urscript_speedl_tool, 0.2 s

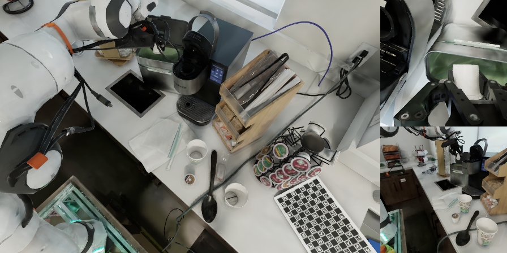R -129 558 636, 29 92 25, -95 24 22, 35. Camera 1166, 0 89 45, 100 0 0

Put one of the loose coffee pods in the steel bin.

speedl(in_tool([-0.093, -0.019, 0.084, 0.08, 0.10, -0.01]), a=5)
rq_move(254)
